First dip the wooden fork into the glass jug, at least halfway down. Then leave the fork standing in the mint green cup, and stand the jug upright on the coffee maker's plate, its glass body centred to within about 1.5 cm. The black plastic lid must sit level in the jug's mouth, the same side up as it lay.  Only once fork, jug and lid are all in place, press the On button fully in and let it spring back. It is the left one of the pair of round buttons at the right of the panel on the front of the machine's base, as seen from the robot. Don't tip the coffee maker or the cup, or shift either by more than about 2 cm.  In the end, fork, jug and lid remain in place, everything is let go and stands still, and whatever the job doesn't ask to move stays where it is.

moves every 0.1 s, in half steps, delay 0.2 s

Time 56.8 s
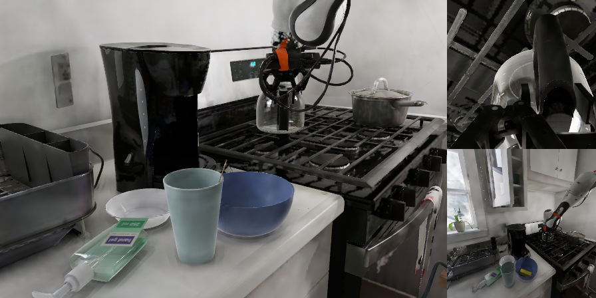C517 R541549529503593537400501505048e610426436

R500500506
hold
hold
hold
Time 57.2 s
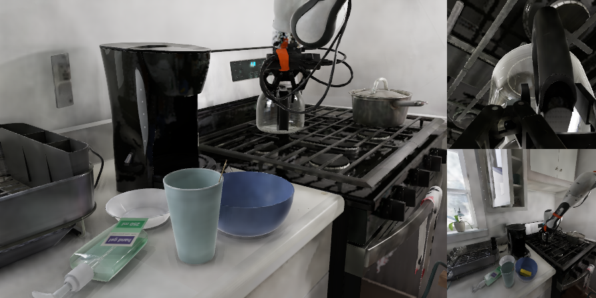C517 R541549531502592539400500505048e610427436

hold
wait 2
R496500498498500499492
R494500500498500499492
R494500500498500499460
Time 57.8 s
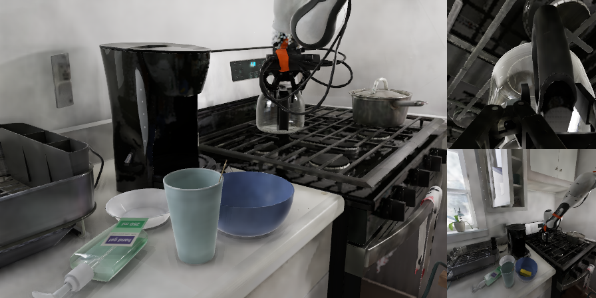C517 R541549531502592539400500505046e609427435

R494498500500500500460
R494498500500498500463
R494500500500498500471
R494498500500498500471
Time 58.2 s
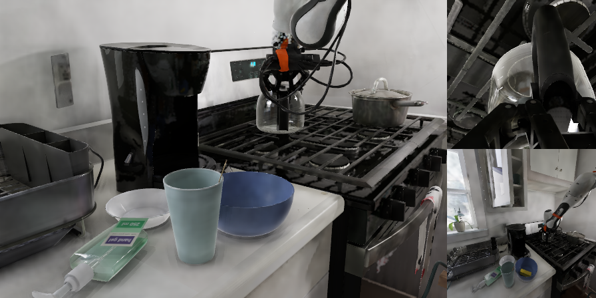C517 R541549531502592539400500505030e609427435

R494498500500498500471
R494498500
R494498500
R494498500
R496500500
R496494500
R497488501
R499478502
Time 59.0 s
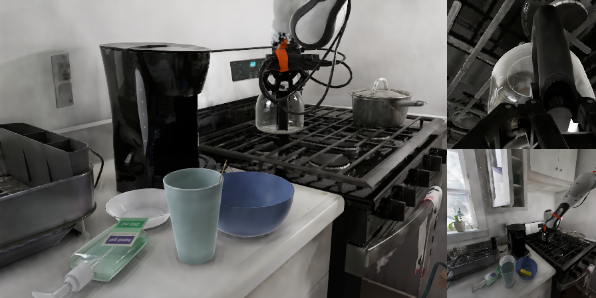C517 R541549531502592539400500505030e609427435

R499470502
R500460504
R505454504
R507462503
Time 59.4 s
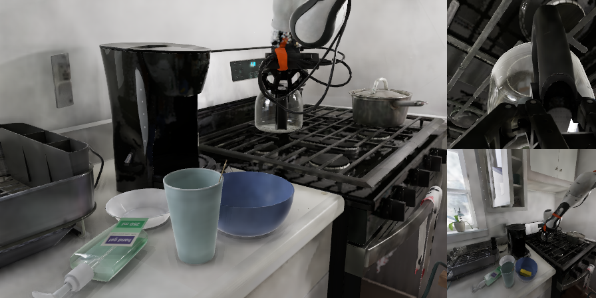C517 R540547531501592540400499504030e610427434

R508472501
R511482500495500496490
R513486501495500496490
R510486502
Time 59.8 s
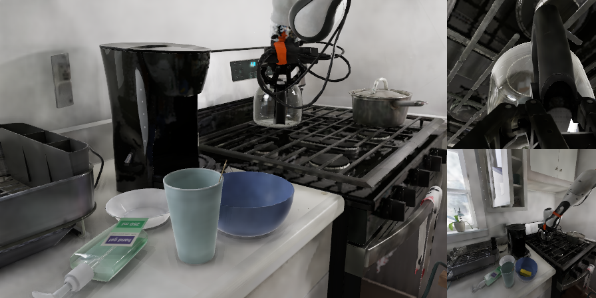C517 R539544531501591541400499505030e611426433

R510486502
R508486501
R504490500
R502496496
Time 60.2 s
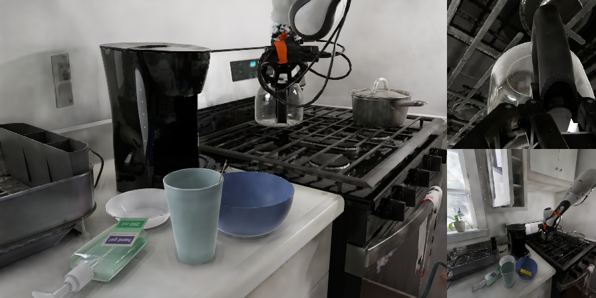C517 R540543531502592540400501505030e612425434

hold
hold
hold
hold
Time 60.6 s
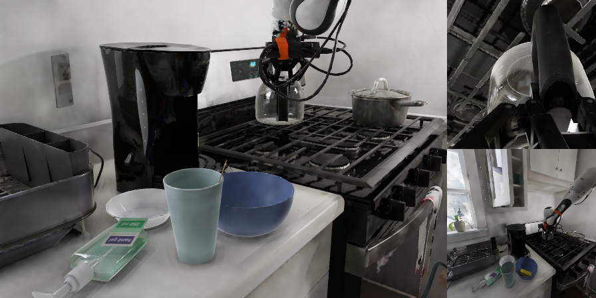C517 R540542531502592538400500504030e614424435

hold
R501502503
R501502503
R499496491
R496488479
R490486450502492501490
R485490427502484501490
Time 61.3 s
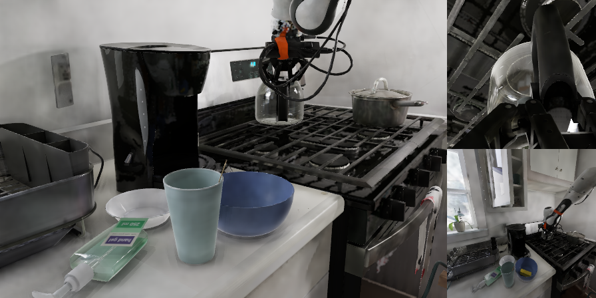C517 R540542530502592538400501504030e615424434

R485496416500482500490
R485502405497478501490
R485504405497478503490
R486504410497478503490
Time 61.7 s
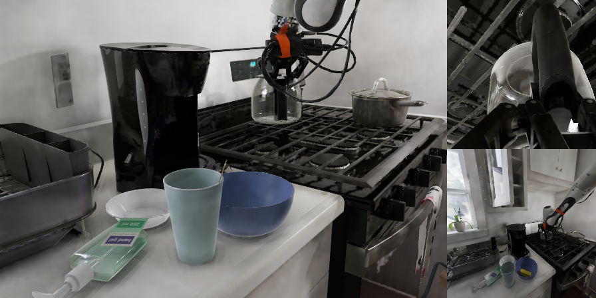C517 R537540519500591541400503494030e619422430

R484504409496476505490
R481502410498476506490
R482502414498476506490
R480502414498474506490
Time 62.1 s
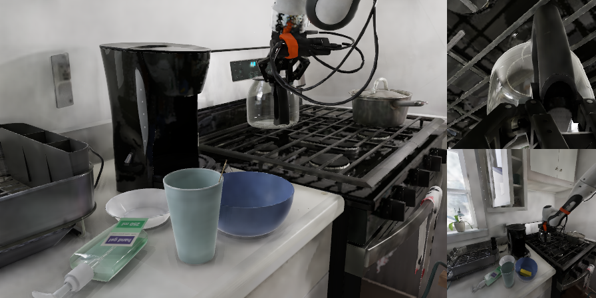C517 R535539505496592539402503483030e624421426

R478502413500472504490
R478502417500472504490
R478502417500470504490
R478500417500470504490
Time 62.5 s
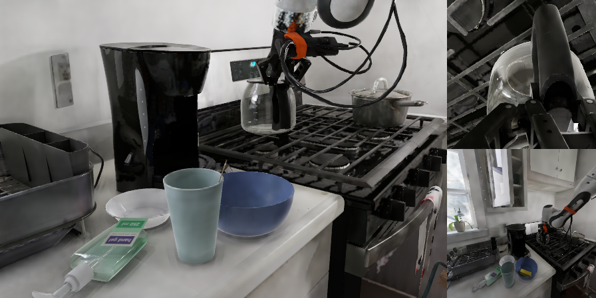C517 R531539490491592538404503471030e629420423

R480500422501472503490
R480500418501472503490
R478498417500472504490
R479498420500472504490
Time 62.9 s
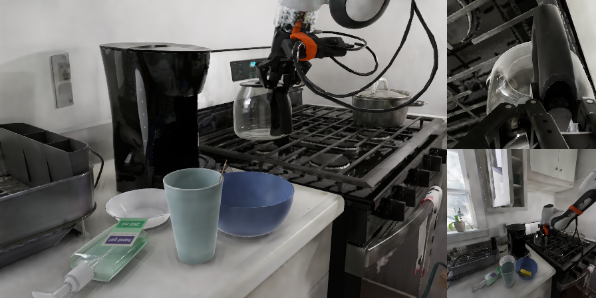C517 R529539477487592536409503459030e633419421

R479498422500472504490
R478498424500474504490
R474498428500478504490
R470500431498480504490
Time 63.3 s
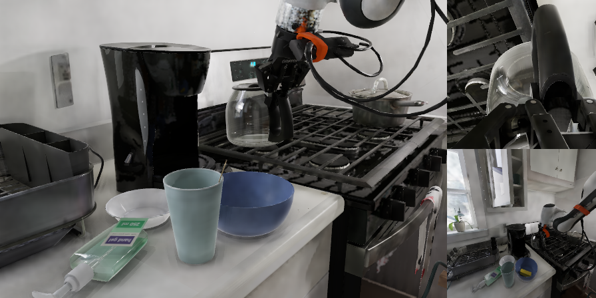C517 R526539463483592535415504447030e635419419

R464502435498484504490
R458502439498488504490
R463500459498492504490
R463500469
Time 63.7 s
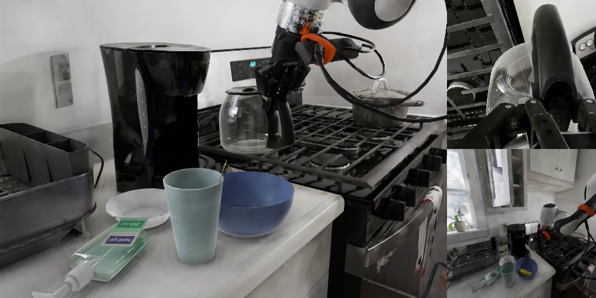C517 R523540453480592533420504440030e636420417

R465500475
R467502475
R473502482
R476502486
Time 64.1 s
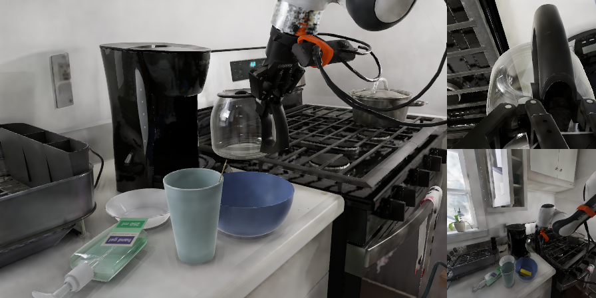C517 R519540448478592532422503438030e634420416

R479502489
R479500489
R479500487
R479502487
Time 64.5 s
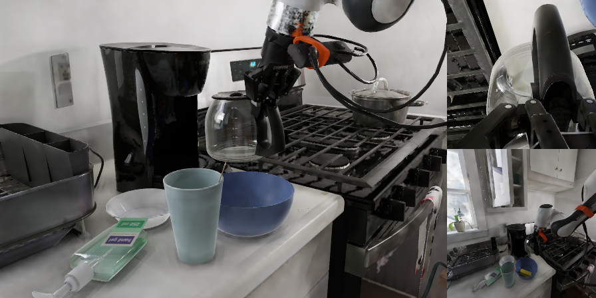C517 R517541446478592531422503437030e632421416

R479502487
R483502493
R486500498
R488500502
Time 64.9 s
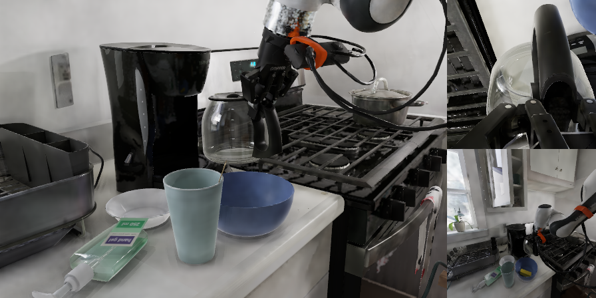C517 R515541443478592531422502437030e631422415

R490500502
R490500502
R491500501
R493500501
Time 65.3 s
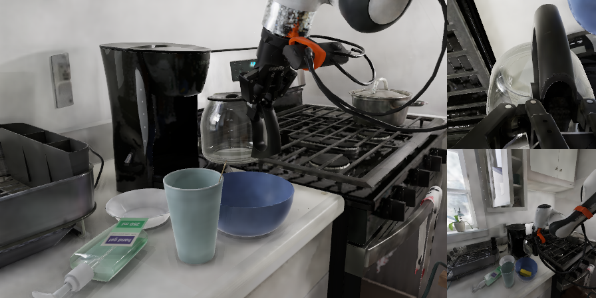C517 R515541443478592531422502437030e631422414

R495500502
hold
hold
hold
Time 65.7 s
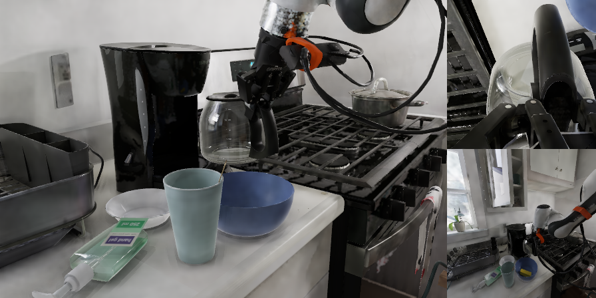C517 R514541443478592532421503439030e630423413

hold
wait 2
R485502483
R468502467
R456504455
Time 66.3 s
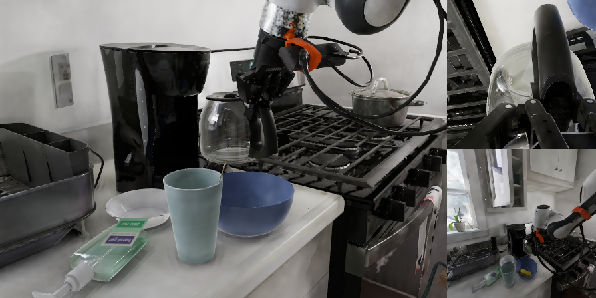C517 R513541443478592533421503439030e629423412

R448502454501500503490
R443502459
R442502463505502504490
R442502478505502504490
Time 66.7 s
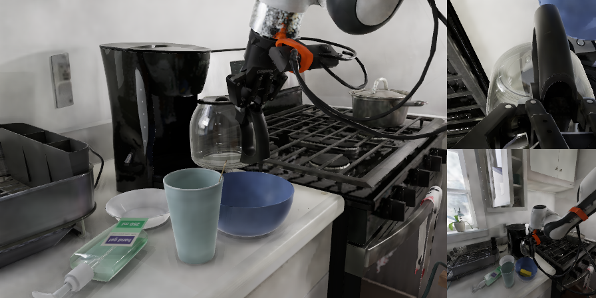C517 R507542435477592531421501439030e626426410

R440502488505500504490
R444500505
R446498514
R450496520
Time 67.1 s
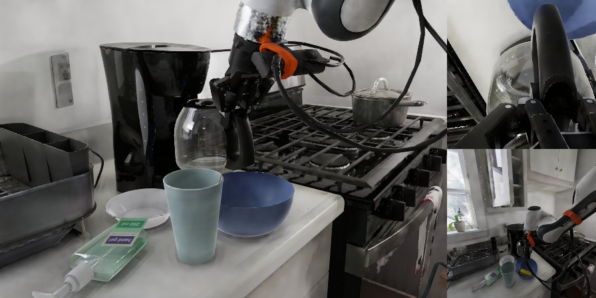C517 R500543432476592532420500439030e621430406

R452494521
R454492522
R455490520
R457490519
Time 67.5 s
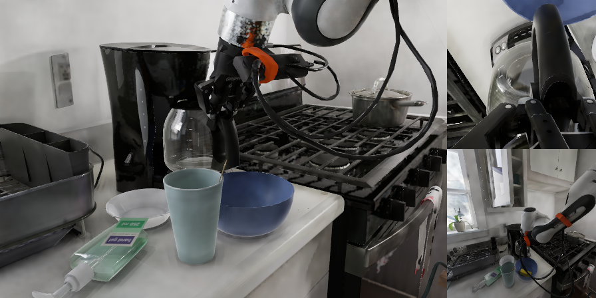C517 R494544434476591533419500441030e616433405

R461490516
R467490512
R471490512
R475492509
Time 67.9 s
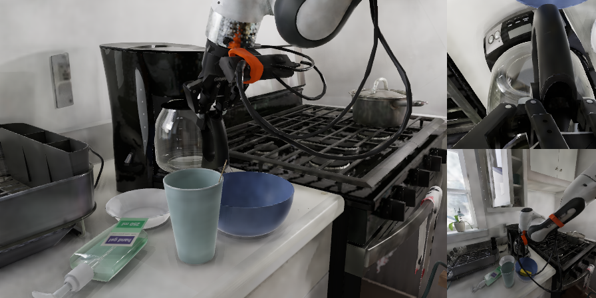C517 R489544438476591533419501441030e612436405

R476492510
R482498508
R487504505
R492504503
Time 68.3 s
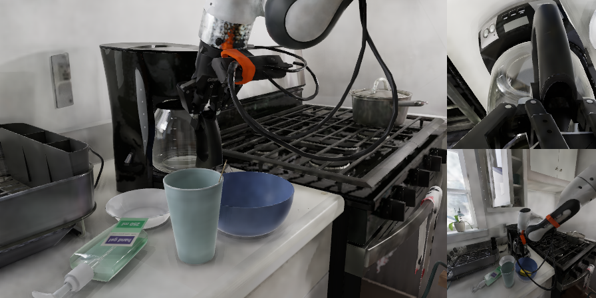C517 R486544439476591533419501441030e610437405

R495504502
R497504503
R497504503
R497504503
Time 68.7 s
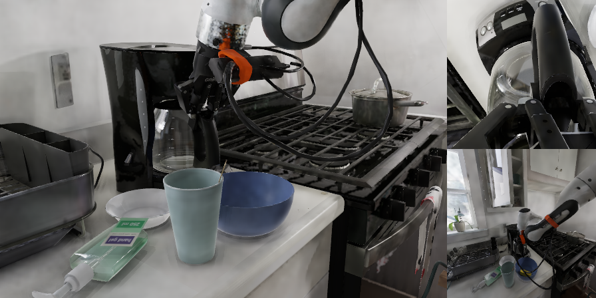C517 R485544439476591533419500441030e609438405

R497504501
R497504501
hold
hold
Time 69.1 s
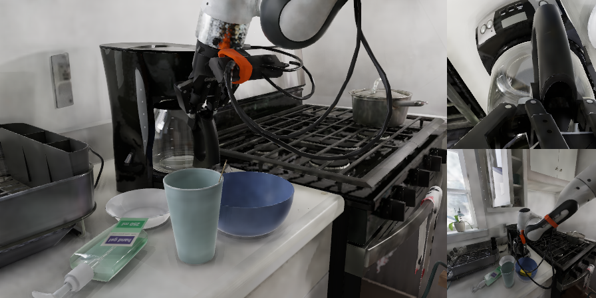C517 R485544439476591533421501439030e609438406

R500504500
R500504500
R495502502
R491502505
R492502503
R494502504
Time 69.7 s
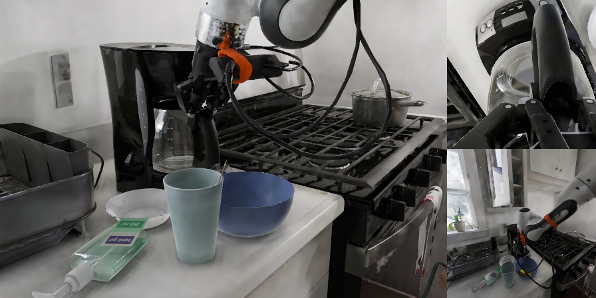C517 R485544439476591533421501439030e609438406

R497502503501502503521
R499502502501502503521
R499502502501502503521
R497498501501502503514
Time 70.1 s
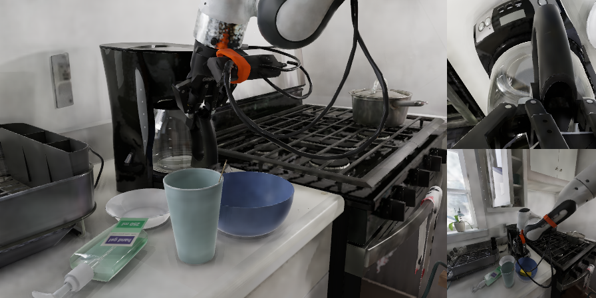C517 R484545440476591533421501439037e608438406

R498494499499502502505
R499490497
R499488497
R501490498
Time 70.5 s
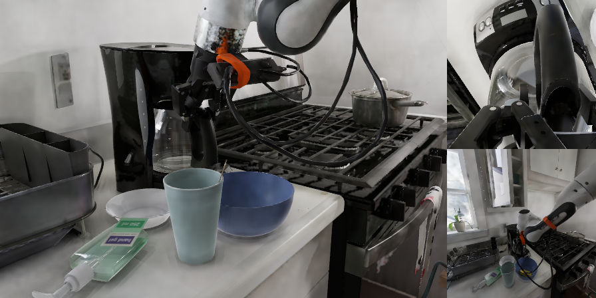C517 R484546440476591534421501439051e608439405

R503492499
R504494500
R506496500
R506496500
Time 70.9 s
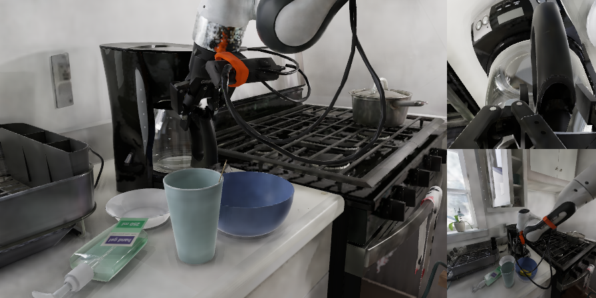C517 R483545440475591534421501439051e608439405

R517460485
R529424471
R549414471500490496500
R569422475497482492500
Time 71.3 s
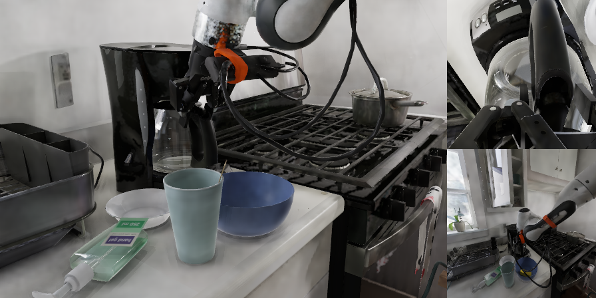C517 R483541439474590534420499439051e610437406

R587462499493470486500
R599500522490460483500
R605526535489452480500
R599536537490446483500
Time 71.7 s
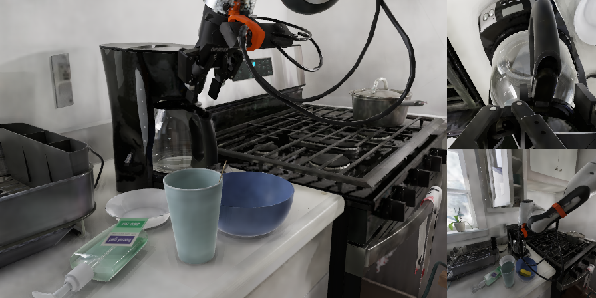C517 R490531437473592530427501432051e618429411

R589548531489444485491
R577556523486442486491
R551572517488446488470
R528584512489452491477
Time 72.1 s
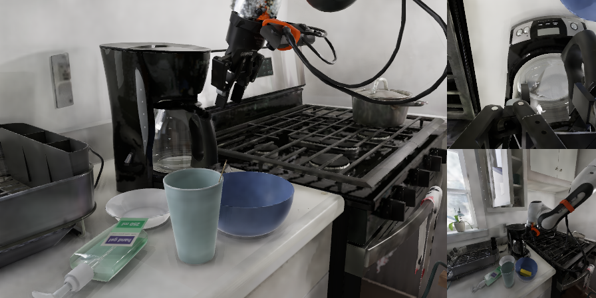C517 R503537445476595520445504417041e622422422

R510586508492458492479
R499592508498466495471
R489592511502472496480
R486590512503478497482
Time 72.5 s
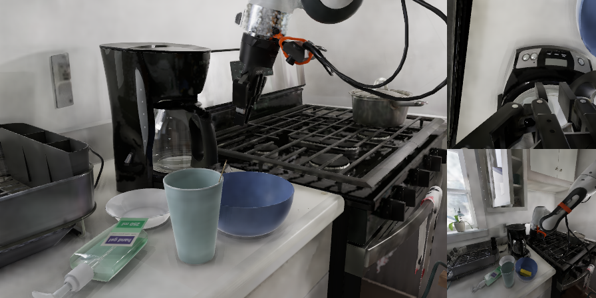C517 R507547446478597508463499407018e619423428

R485582511503482497490
R483558510505486498500
R483546510504490500500
R484540508504492502500
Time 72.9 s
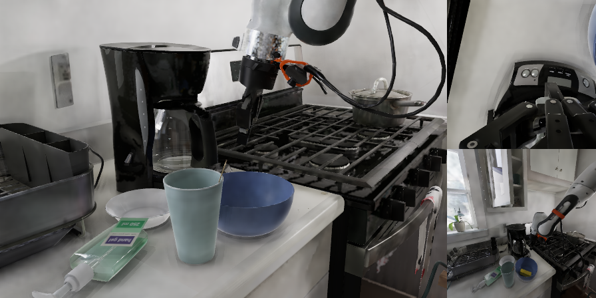C517 R507558446479598505470499405000e613426427

R484540506504494502500
R488538508504494502500
R488538508504494500500
R488536508504496500500
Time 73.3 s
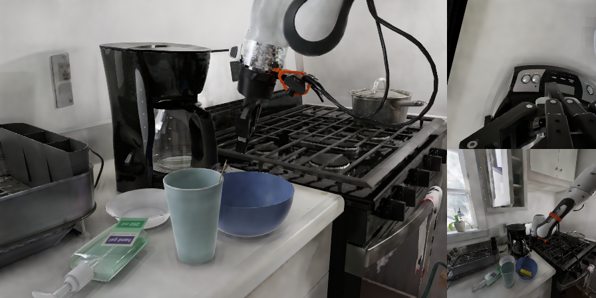C517 R507562446479598505471499404000e610428426

R488536508504496502500
R488534508504496502500
R488530508504494502500e476522479
R488524508506494502500e480520481
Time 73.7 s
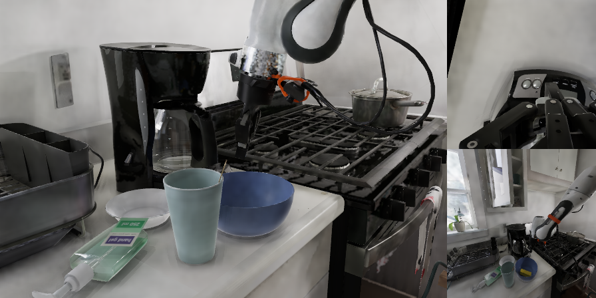C517 R507565446479598505471498404000e608429425

R488518508506494500500
R488514508506496500500
R491514507506496500500
R492514508506496500500
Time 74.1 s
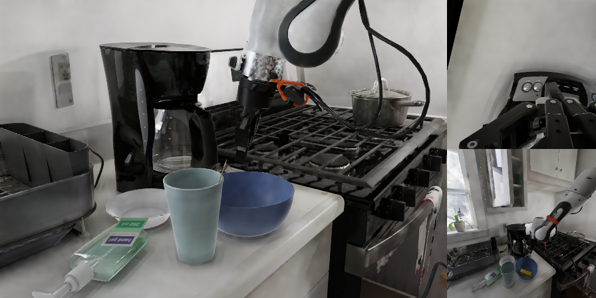C517 R506566446479598504472498404000e607430425

R492512508504496500500
R495510507
R496504505
hold
